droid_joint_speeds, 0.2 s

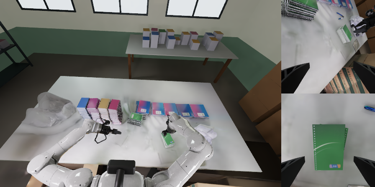R joints 37 -46 -73 -85 107 53 16, 430 -363 146, 0 1 -100, 38 -93 -1, 88. L joints 35 -17 -30 -111 -129 56 6, 382 108 244, 12 -78 -62, -36 -61 70, 89. Camera -57 -70 1206, 69 0 -72, 3 -100 3

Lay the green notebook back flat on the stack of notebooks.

[0.16, -0.03, -0.08, -0.03, -0.01, 0.06, 0.10, 0.00, 0.00, 0.00, 0.00, 0.00, 0.00, 0.00, 0.00, 0.00]
